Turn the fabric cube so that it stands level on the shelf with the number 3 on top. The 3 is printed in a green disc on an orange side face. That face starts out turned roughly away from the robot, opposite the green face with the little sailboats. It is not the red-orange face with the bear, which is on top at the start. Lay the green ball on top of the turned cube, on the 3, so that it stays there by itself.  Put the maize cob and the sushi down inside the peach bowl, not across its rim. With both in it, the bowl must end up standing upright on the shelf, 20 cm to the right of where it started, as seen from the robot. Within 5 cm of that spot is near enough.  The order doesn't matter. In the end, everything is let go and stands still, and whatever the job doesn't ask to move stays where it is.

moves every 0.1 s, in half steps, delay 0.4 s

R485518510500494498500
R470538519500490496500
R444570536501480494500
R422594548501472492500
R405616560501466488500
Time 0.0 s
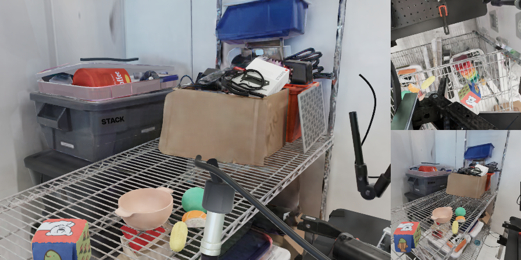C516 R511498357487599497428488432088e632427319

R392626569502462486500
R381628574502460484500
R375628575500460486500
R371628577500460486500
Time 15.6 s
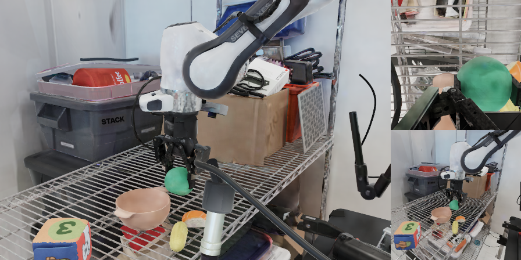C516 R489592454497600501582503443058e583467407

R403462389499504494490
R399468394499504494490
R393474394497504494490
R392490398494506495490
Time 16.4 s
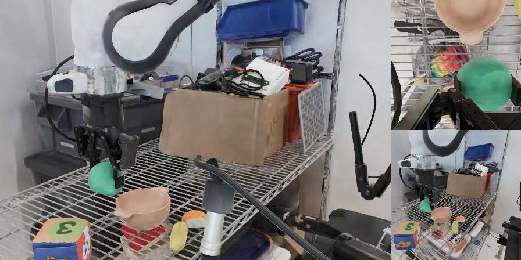C516 R456577419498600502583503444058e564463394

R476536481494506495490
R492522495494506495490
R500508502494504495490
R502498502496504498490
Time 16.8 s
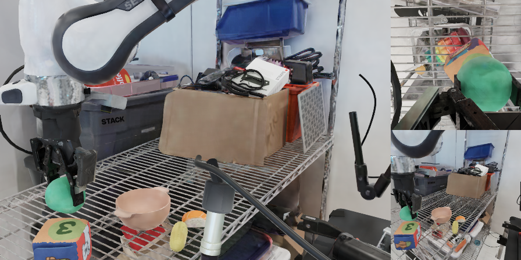C516 R442580406499600502582502443058e553469389

R504492500
R504492496
R506492497
R507492495
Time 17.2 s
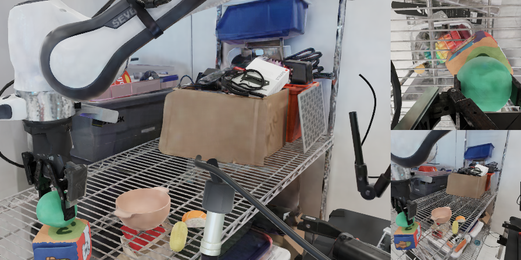C516 R439585405499600501582502443058e550473388

R505494494
R504494496
R502494496
R502496498
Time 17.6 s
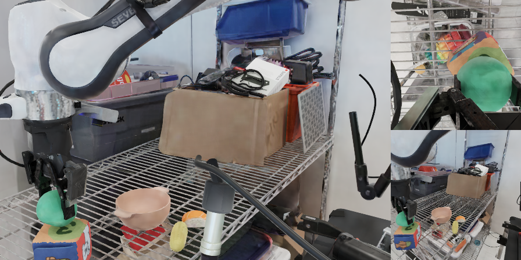C516 R439585405499600501581501442058e550474388

R502496500
R502496500
R502496500
hold
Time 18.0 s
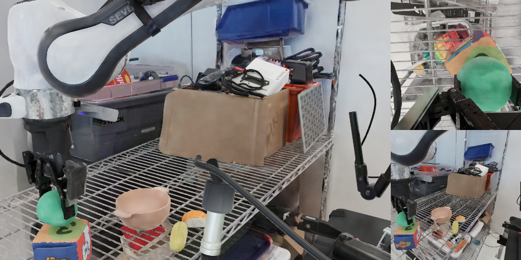C516 R440585405500600500581500441058e550474387

hold
hold
hold
hold
hold
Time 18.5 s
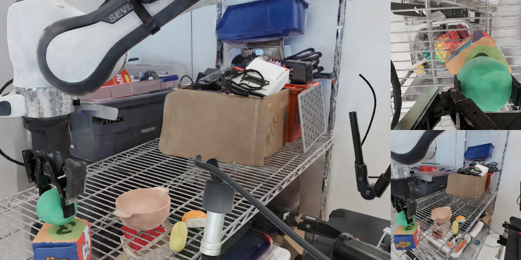C516 R440584405500600500581500441058e550473387

R504516498
R504528500
R504534500
R502536502
R496530504500500502531
R492524503500500502531
R488518503500500504531
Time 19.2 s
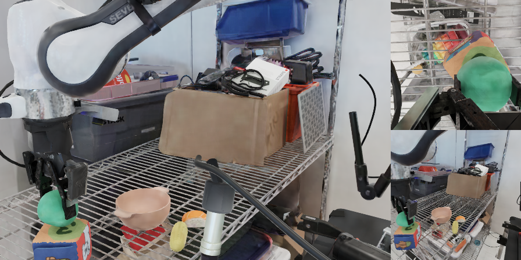C516 R441585404501600500581499442058e550473387

R485514504502500504523
R485514504502500504514
R485514504
R487488505
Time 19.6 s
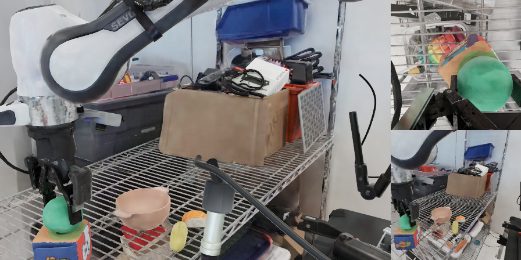C516 R442587404502600499581498442070e550474388

R489462505
R493418507
R500380504
R553392514500486500500
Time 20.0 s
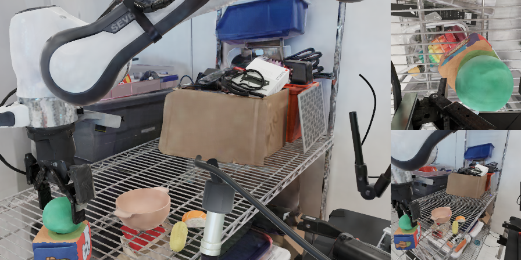C516 R442588404502600499581498442088e549474387

R604418527498472498500
R651478536498462496500
R677528539499458494500
R681560536498456498472
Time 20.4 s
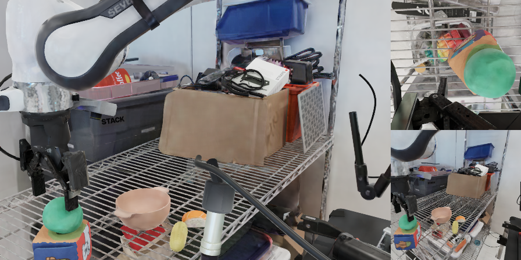C516 R439580405499600500582501442088e551471387

R676574529500454498472
R666570524502454500474e584452521
R655562521502456500485e577458514
R635548519504460500495
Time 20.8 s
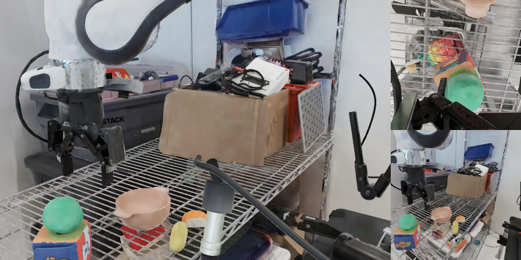C516 R455576413500600500590500457087e562462392

R617536517506466501500
R587522509506474501500
R568512505504480500500
R542498499504486500500
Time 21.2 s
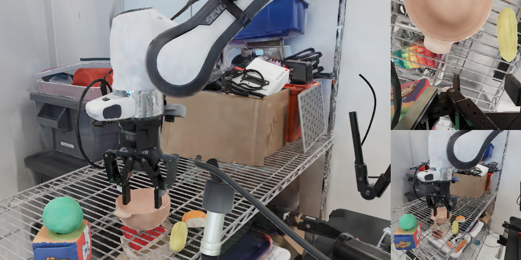C516 R477589419500600497597499477060e573458398

R525490497504490500500
R517486496506494501500
R513486495506496501500
R513486495506496501500
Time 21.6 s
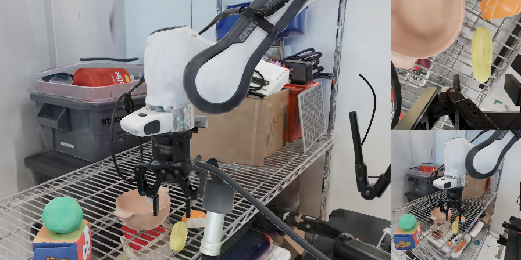C516 R489596422500600497599499489060e579457400

R512488497
R510488497
R508492499
R506494499
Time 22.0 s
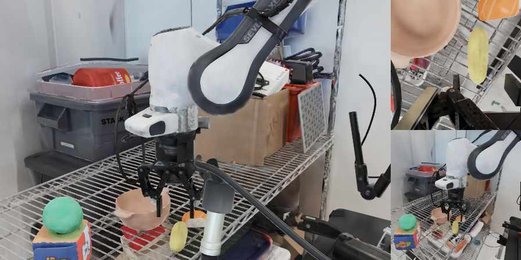C516 R490596422500600498600499491060e580457400

hold
hold
R496502498
R494502497
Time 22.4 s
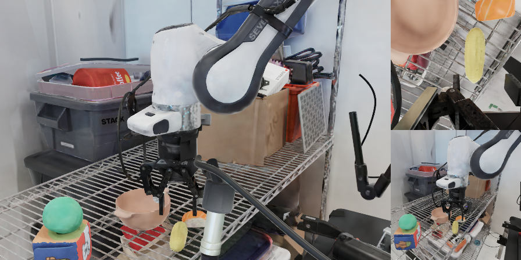C516 R492594421500600500600500493060e580455398

R494502499
R494502499
R496502500
R496502500
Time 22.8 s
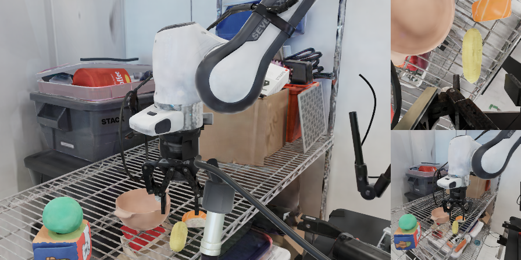C516 R493594421500600501600500492060e581454398

R498504502
R498504502
R496522502
R494542501
R489564505
R487580509498498500500
R483580510
R481576510
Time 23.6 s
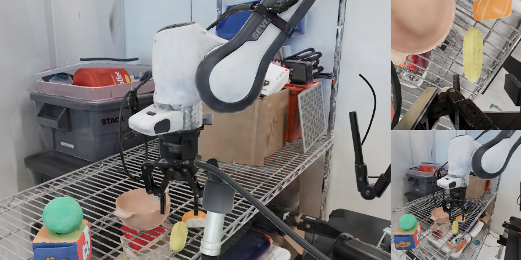C516 R492594421500600500600500492060e580455399

R481558510
R483546510
R487528511504498500460
R489516511504498500460
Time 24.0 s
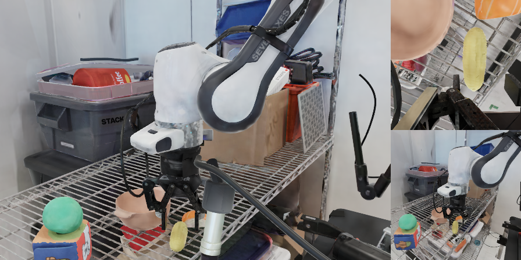C516 R492603421501600499600499493060e579460402

R491510511504500500460
R493506511504500498460
R493506511504500498463
R495506510504500498474
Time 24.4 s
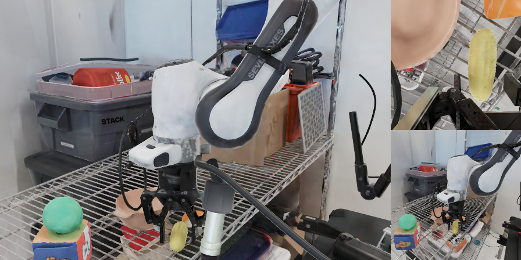C516 R491609421500600498600500493052e576465404

R495480508504500498479
R500452504502500498479
R502408504502500498479
R504364504
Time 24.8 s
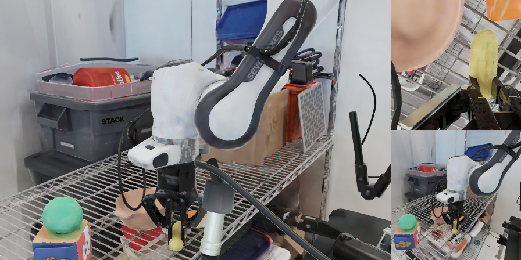C516 R491610421500600499600500493021e576466404

R503328510498506496490
R506310517496510496490
R492386541497522494490
R473468563497532494490e474510495
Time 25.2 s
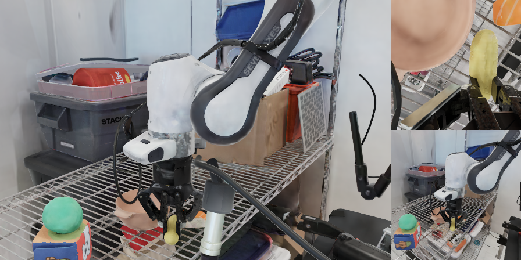C516 R487605423499600501600502493021e576463402

R461538566494534495490e448560518
R449576563492534497490
R453578543490528497490
R460562532490522497490
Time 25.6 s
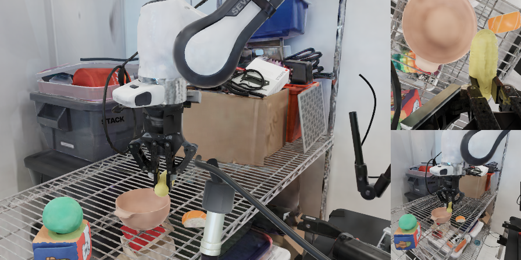C516 R483582429498600503599502484021e579454398

R474536517490514497490
R485512508492510497490
R494498501494506497490
R500492498494504497490
